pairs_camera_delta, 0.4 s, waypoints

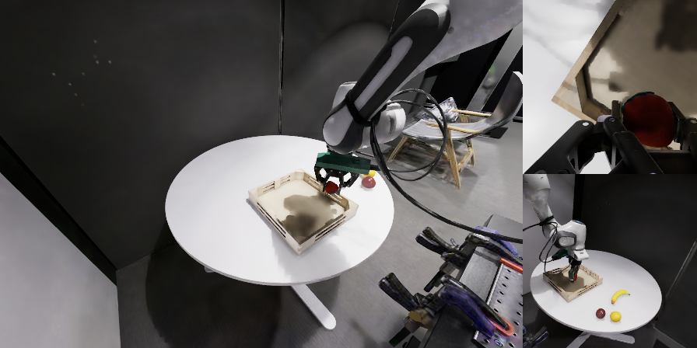R 248 57 650, 5 82 57, -92 -19 35, 42. Camera 526, -4 -82 -57

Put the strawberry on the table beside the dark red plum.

position x=+138 y=-13 z=+25 rotation rx=-0.1 ry=+0.1 rz=+0.4 grip=-39
